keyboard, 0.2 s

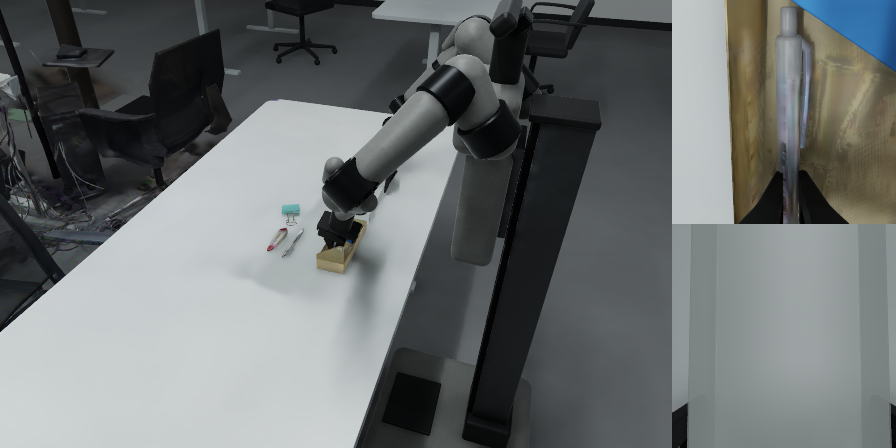R 110 850 1381, -17 87 -47, -94 0 33, 75. L -12 851 1074, -20 97 14, 93 23 -28, 7. Camera 870, 0 58 81, 100 0 0

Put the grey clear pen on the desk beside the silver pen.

R> x7 L> a2 r1 x7
